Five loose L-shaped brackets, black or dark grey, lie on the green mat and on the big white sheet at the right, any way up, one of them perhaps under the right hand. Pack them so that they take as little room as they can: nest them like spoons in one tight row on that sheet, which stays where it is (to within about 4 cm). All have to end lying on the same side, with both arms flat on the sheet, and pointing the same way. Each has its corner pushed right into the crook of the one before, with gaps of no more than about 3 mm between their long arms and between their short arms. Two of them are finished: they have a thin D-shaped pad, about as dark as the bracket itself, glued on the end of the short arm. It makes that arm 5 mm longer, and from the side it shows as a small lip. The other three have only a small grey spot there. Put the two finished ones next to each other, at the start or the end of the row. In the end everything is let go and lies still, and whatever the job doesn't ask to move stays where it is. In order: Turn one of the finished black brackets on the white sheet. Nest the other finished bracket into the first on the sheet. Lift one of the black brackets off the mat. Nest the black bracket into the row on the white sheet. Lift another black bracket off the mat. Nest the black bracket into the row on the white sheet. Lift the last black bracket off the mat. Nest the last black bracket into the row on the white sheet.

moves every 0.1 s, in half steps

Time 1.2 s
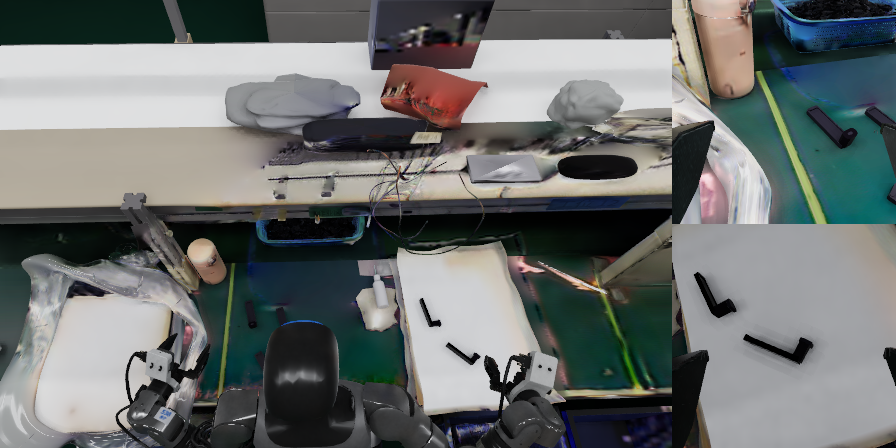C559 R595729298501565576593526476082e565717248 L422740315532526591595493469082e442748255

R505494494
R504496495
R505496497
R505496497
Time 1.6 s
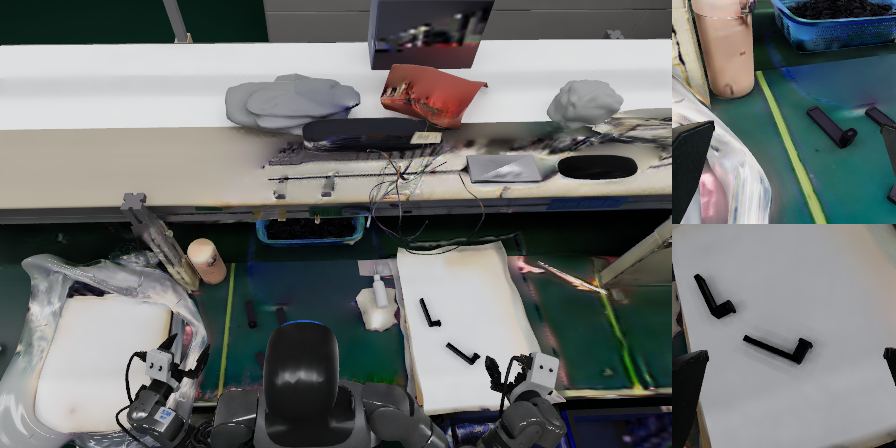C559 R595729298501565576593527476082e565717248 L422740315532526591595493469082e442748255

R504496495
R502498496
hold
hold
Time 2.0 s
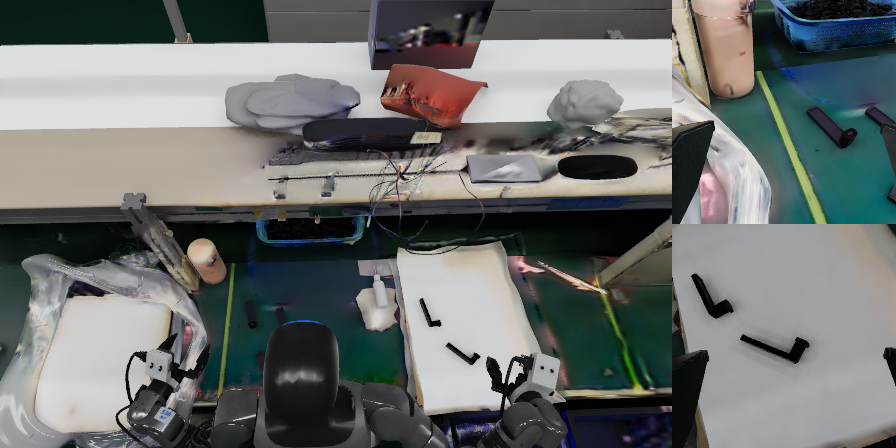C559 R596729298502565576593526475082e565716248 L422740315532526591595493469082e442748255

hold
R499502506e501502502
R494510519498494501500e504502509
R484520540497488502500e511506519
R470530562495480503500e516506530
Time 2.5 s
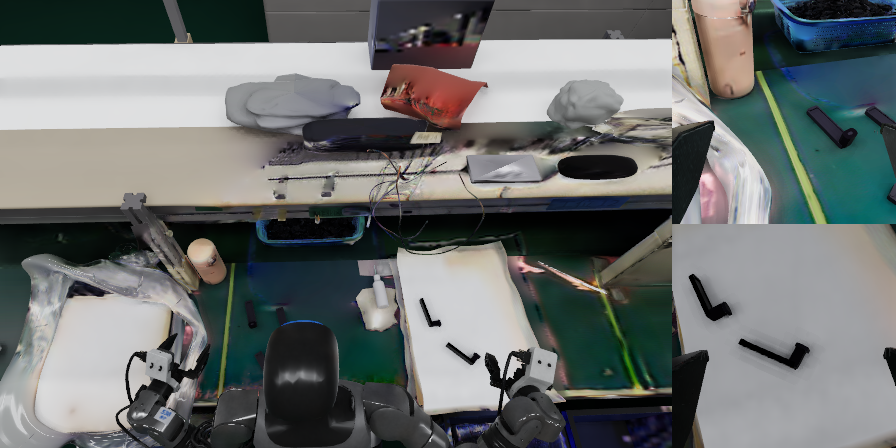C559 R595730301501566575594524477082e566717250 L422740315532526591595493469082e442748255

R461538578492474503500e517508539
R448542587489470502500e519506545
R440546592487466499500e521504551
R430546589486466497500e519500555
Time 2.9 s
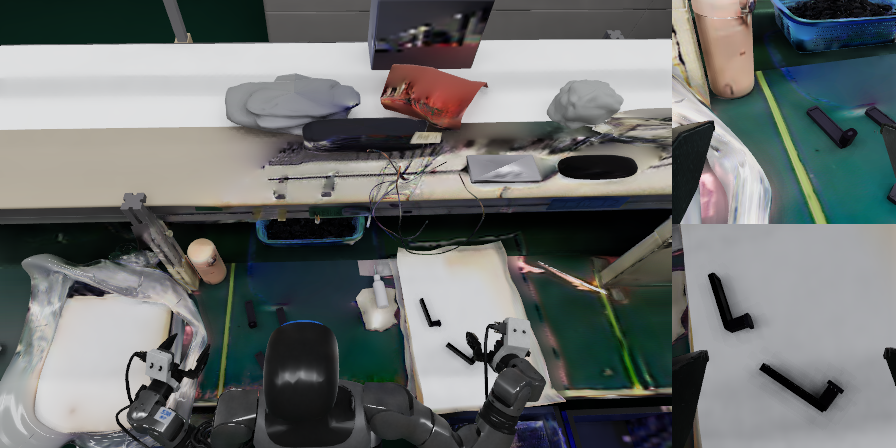C559 R588737316490571570597522491082e569718258 L422740315532526591595493469082e442748255

R425544585484466494500e517496556
R421540579484466491500e515492557
R420540567483466490500e513490557
R425534554484470487500e509488552
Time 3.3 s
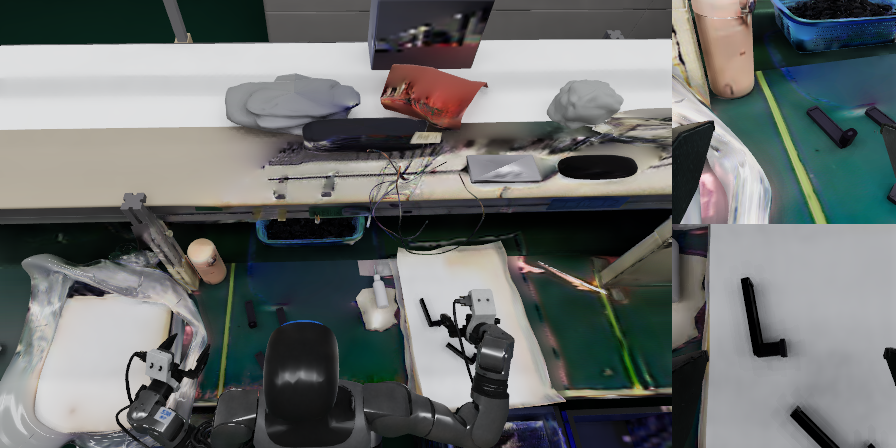C559 R577743330484578561599514508082e572716268 L422740315532526591595493469082e442748255

R435530543484474484500e508484548
R444526531486478483500e505482543
R452522521486480483500e503482537
R463516516490484485500e502484530
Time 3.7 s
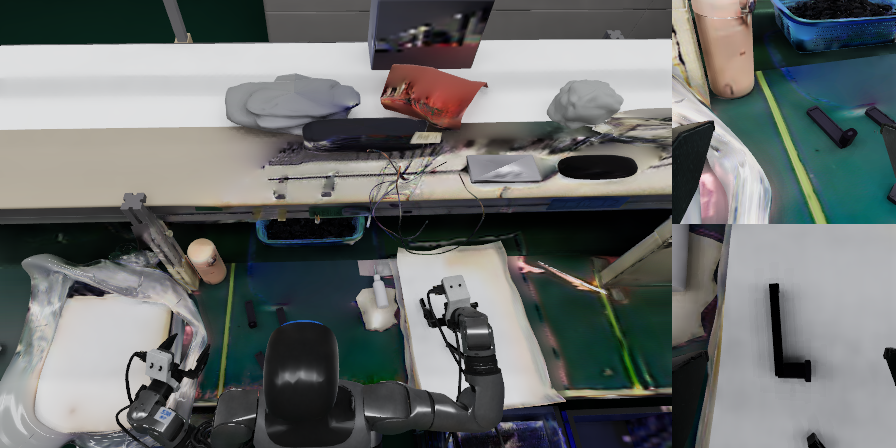C559 R569747336487584552598504519082e573713275 L422740315532526591595493469082e442748255

R471510510492488488500e501488523
R480506506495492493500e500494514
R485500506e501496509
R491498504
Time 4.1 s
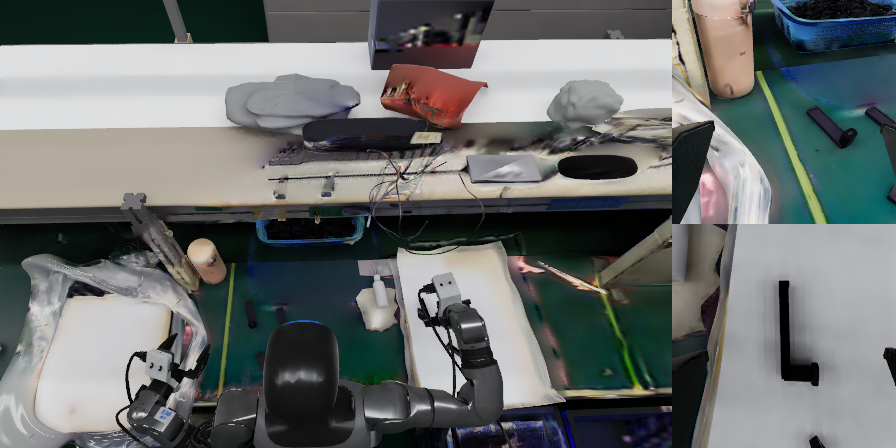C559 R567749336489587548598500522082e573712277 L422740315532526591595493469082e442748255

R491494504
R492492506
R492492506
R495494506
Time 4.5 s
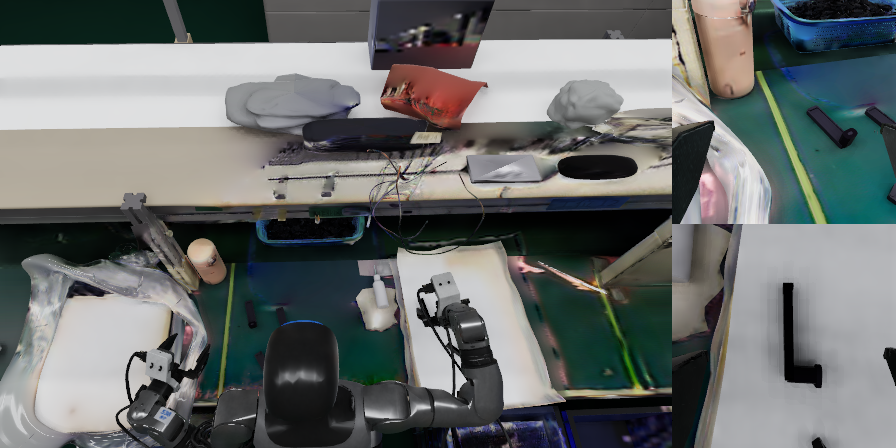C559 R566748336488587549597500523082e573712277 L422740315532526591595493469082e442748255

R495496503
hold
hold
hold
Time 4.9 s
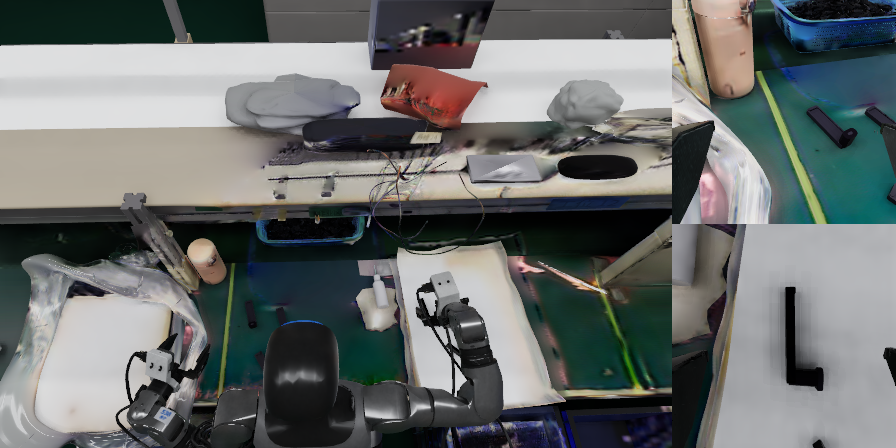C559 R566748337488586549597500523082e573712277 L422740315532526591595493469082e442748255

hold
R499530503501500502460
R501556504500500500460
R505562507501500497466
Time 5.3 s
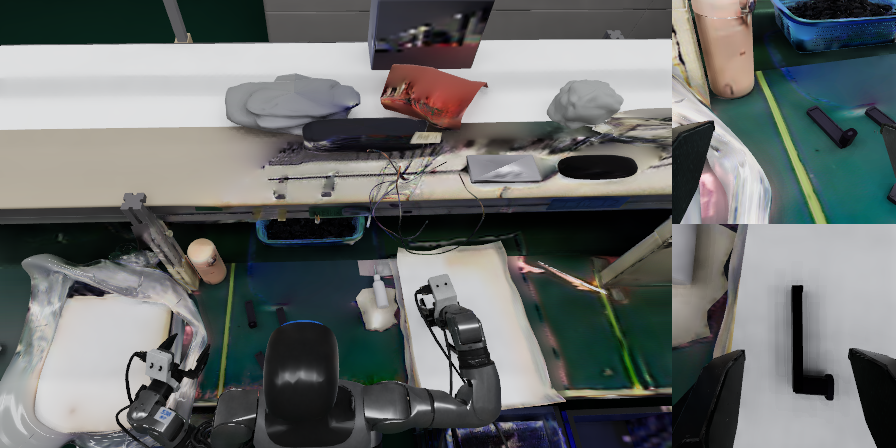C559 R565753337487586549597502524043e573714277 L422740315532526591595493469082e442748255

R506556505501500497485
R508550502499502498494
R507544500
R507536500
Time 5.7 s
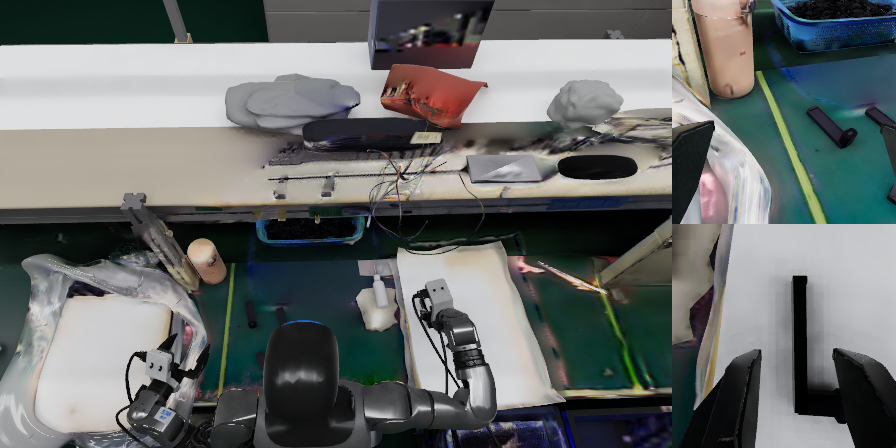C559 R565761338487586549597502523033e572718276 L422740315532526591595493469082e442748255

R506528501
R506524501
R504520502
R504518502
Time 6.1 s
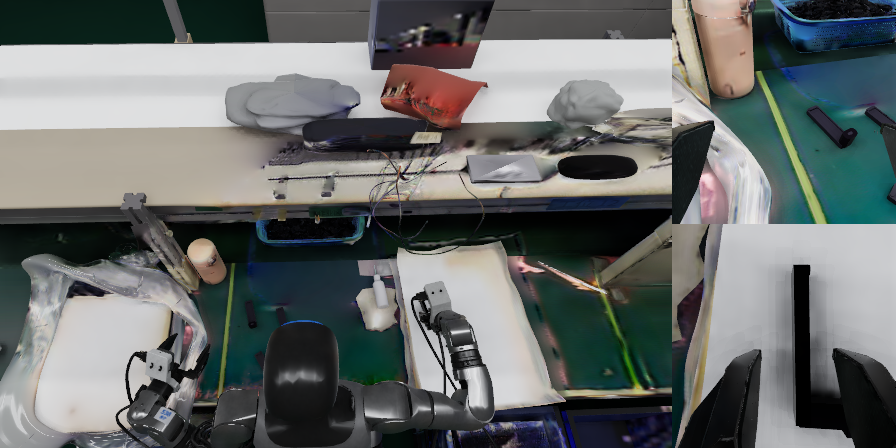C559 R565765338487586549597502523033e571719276 L422740315532526591595493469082e442748255

R504518502
R504518502
R504514502
R504508499
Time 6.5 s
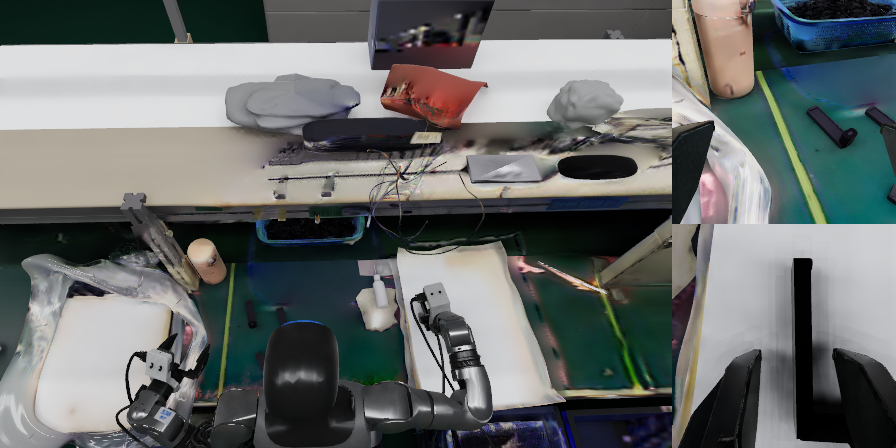C559 R565768338487586549597502523033e571720276 L422740315532526591595493469082e442748255

R504504499
hold
R504502499
R503502498
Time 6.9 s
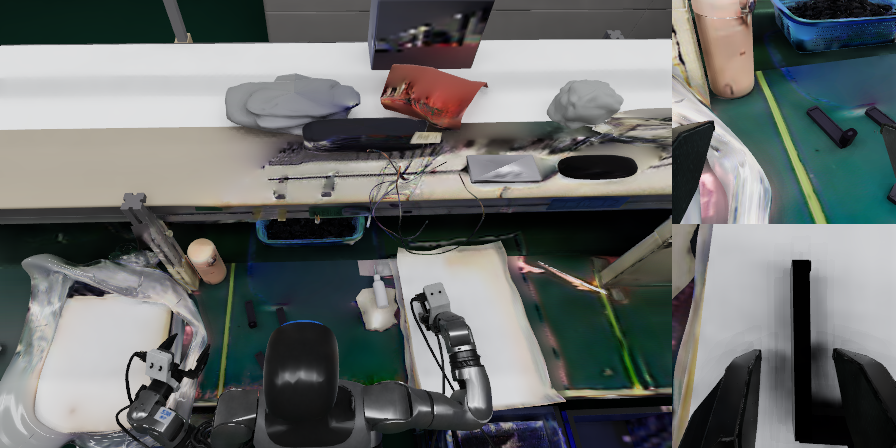C559 R565768338487586549597501523033e571720276 L422740315532526591595493469082e442748255

hold
hold
hold
hold
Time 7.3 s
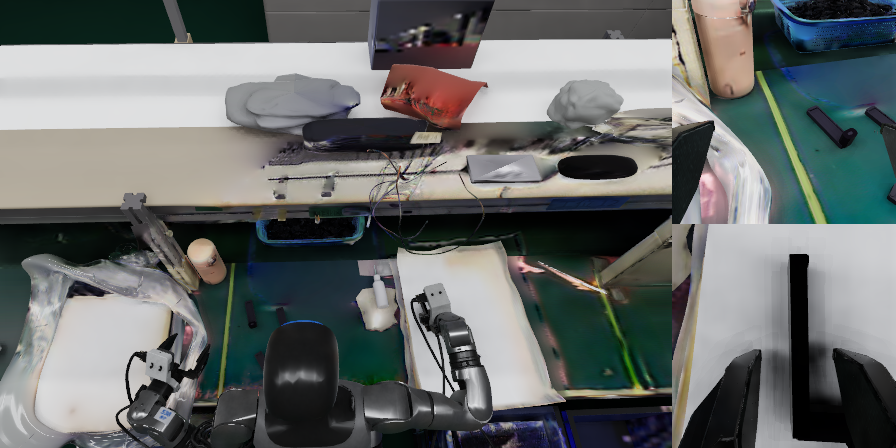C559 R566768338488586549597501523033e571720276 L422740315532526591595493469082e442748255

R498500501500500500467
R498500501500500500467
R500500500500500500482
R498500501500500500494
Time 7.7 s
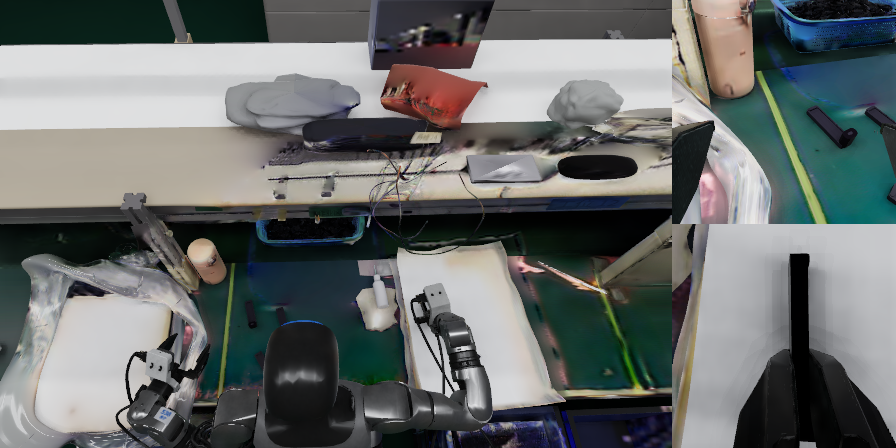C559 R566768338488586549597501523006e571720276 L422740315532526591595493469082e442748255

R499500503500500500494
R501500502500500500494
R500500500
hold
R502498499
R500496500
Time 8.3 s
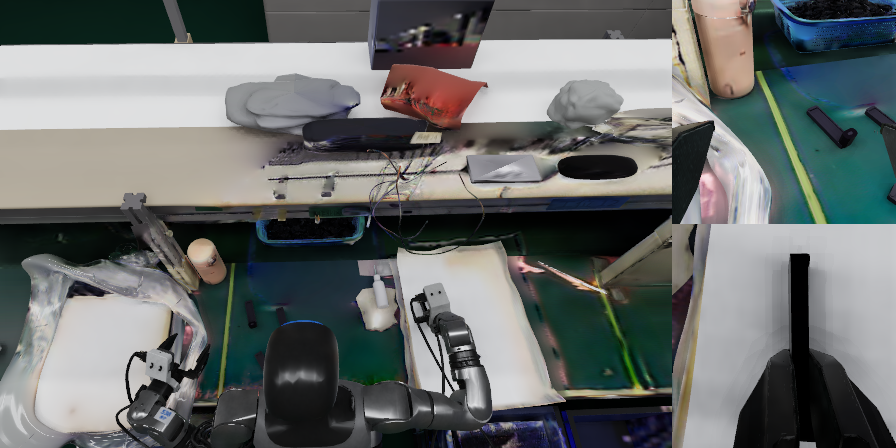C559 R565768338488586549597501523006e571720276 L422740315532526591595493469082e442748255

R500478500
R500460500
R497434502
R496422501
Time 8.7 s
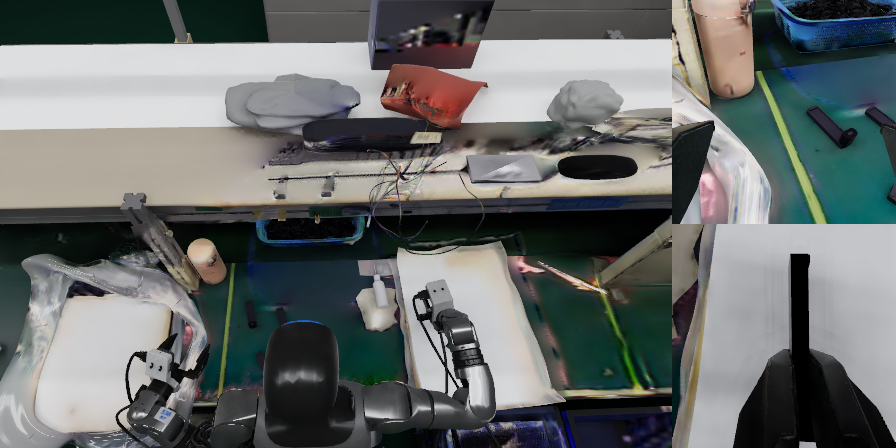C559 R566761338489587548597500523006e572717277 L422740315532526591595493469082e442748255

R493444500
R493472500
R494492502
R497494502
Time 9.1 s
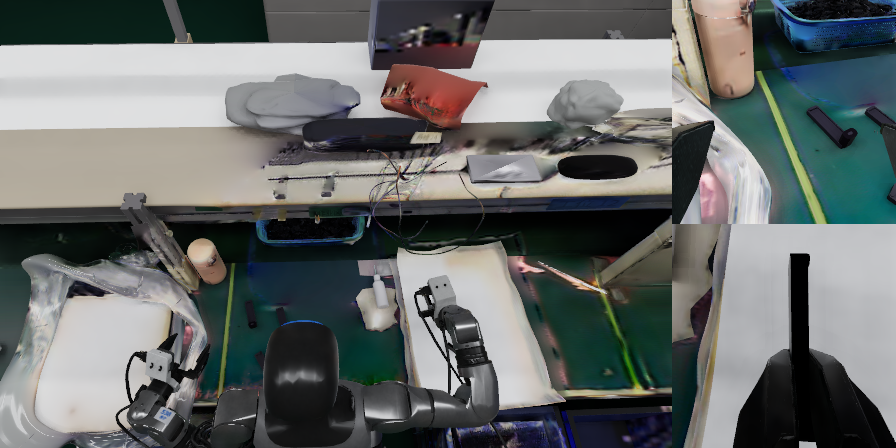C559 R566756338489587548597500523006e573715277 L422740315532526591595493469082e442748255

R497496502
R497496502
R498496501
hold
hold
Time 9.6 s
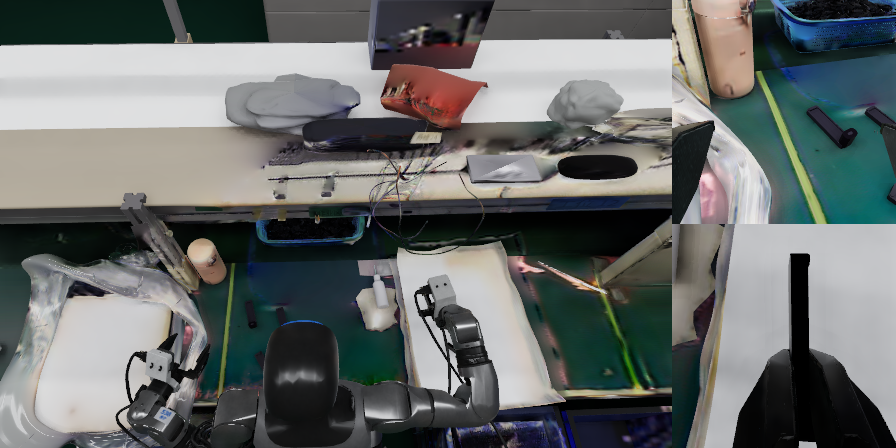C559 R566755338488586549597501523006e572715278 L422740315532526591595493469082e442748255

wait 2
R504496509506502498494e498504501
R515482533518510495494e495516506
R533460562535522491494e489532515
R557436587551536486494e482546527
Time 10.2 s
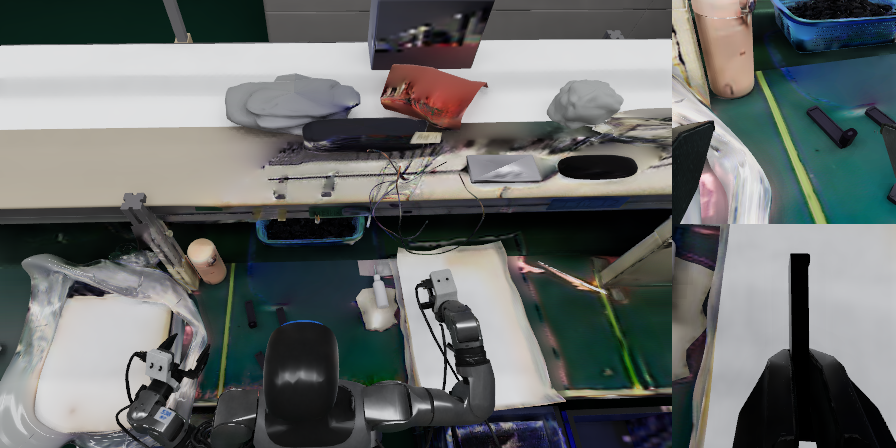C559 R568751345493579561599497516006e571719280 L422740315532526591595493469082e442748255

R581422593559552486494e473556538
R596412587561566490494e462558551
R607414567558578496494e451556563
R606434541549584505494e440552568
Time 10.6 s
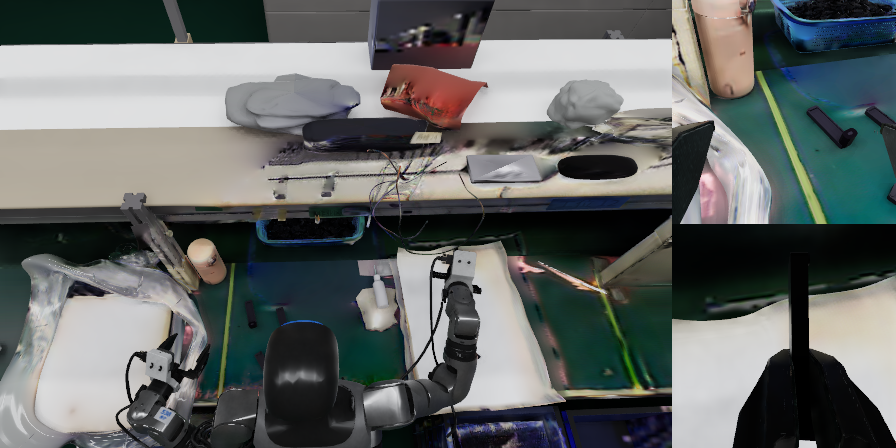C559 R582736361523551583597497475006e563729289 L422740315532526591595493469082e442748255

R592468517537586516494e431544572
R572494502524582520494e425530574
R546516493510574525494e422516571
R519530489498562526494e427504563
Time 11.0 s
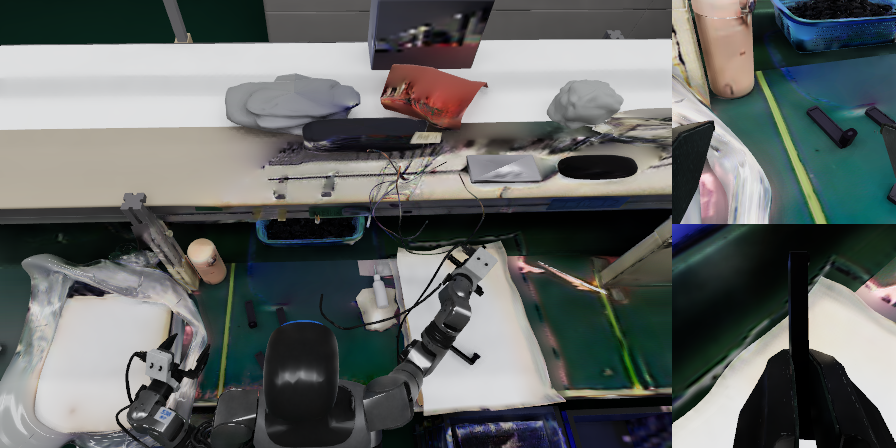C559 R592736362553547571573519434006e550734302 L422740315532526591595493469082e442748255

R498538489491548523494e435498550
R485536493490532517494e447496536
R484520499491518508494e465496524
R489502502496506501494e484496511
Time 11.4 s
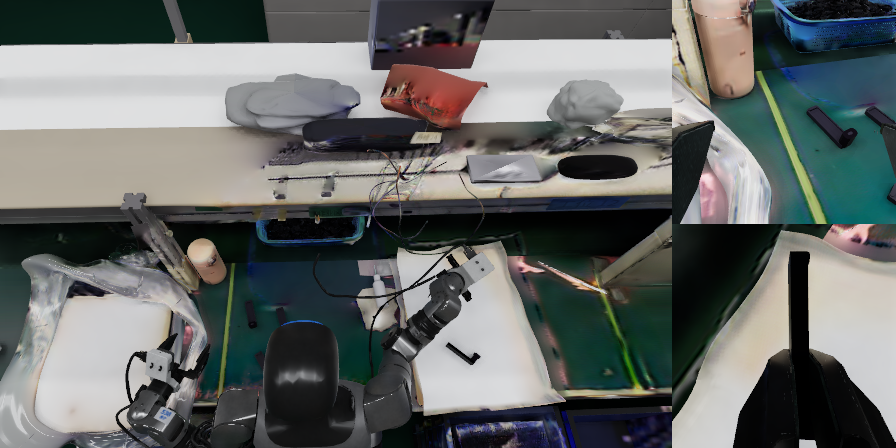C559 R591743360559558557554524420006e542734308 L422740315532526591595493469082e442748255

R491490508
R488488511498496494494
R487486514500496493494
R487486514500494493494
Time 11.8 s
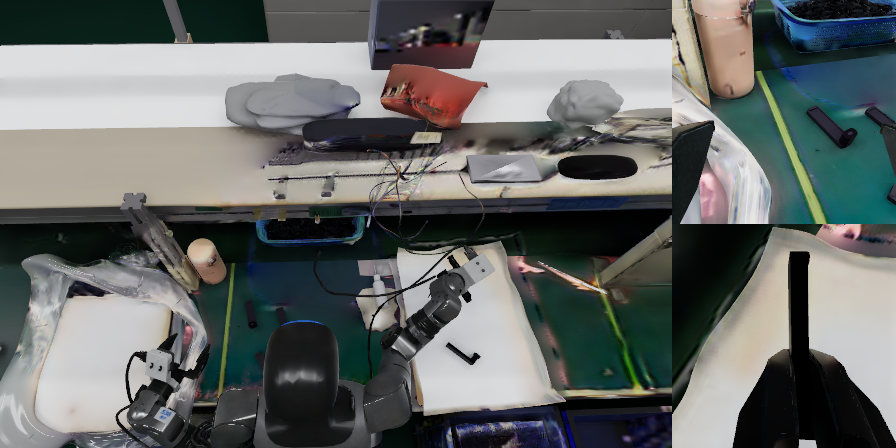C559 R591744359559559555553523419006e541734308 L422740315532526591595493469082e442748255

R487486514500494493494
R489486512501496494494
R494490509
R498496504
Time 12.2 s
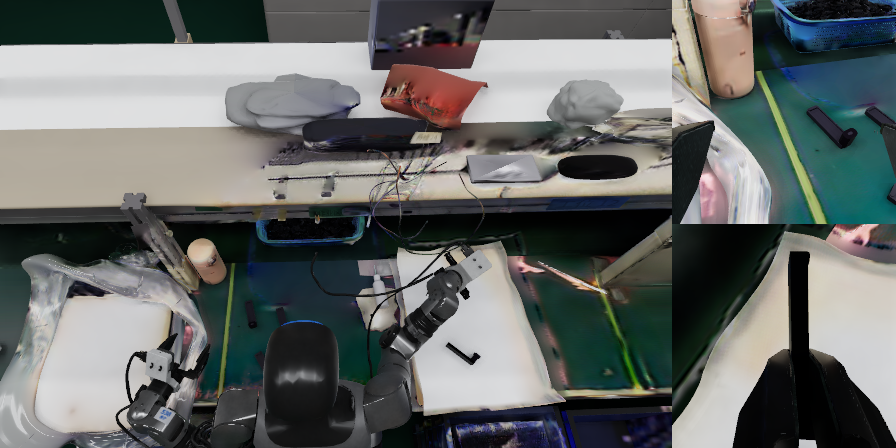C559 R590742361559557557555522420006e541734309 L422740315532526591595493469082e442748255

hold
hold
hold
R505498497503504501494e498500501
R518494488506520505494e490494510
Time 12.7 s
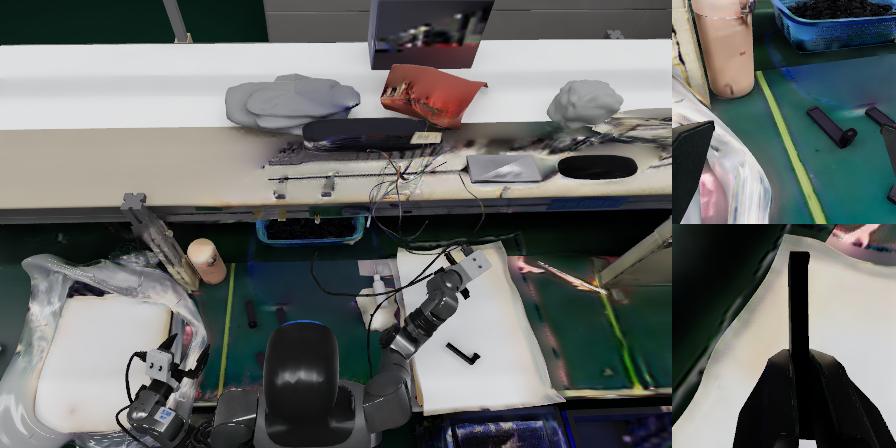C559 R590742361561556556554522419006e540733310 L422740315532526591595493469082e442748255

R532494473514542513494e476486521
R541506454515564521494e463478531
R535528435509578530494e453470535
R515552417500584539494e447462536
